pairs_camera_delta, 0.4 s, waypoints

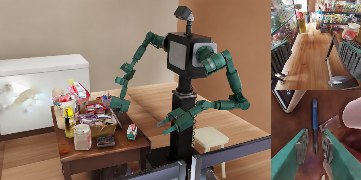R -157 224 2036, -29 94 18, -96 -29 -3, 24. L 151 219 1441, -89 43 -17, -33 -34 88, 80. Camera 948, 0 -94 -34

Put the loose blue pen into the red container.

R: position x=+0 y=+4 z=+0 rotation rx=+0.0 ry=+0.1 rz=+0.0 grip=-6 | L: position x=+0 y=+0 z=+0 rotation rx=-0.1 ry=+0.0 rz=+0.0
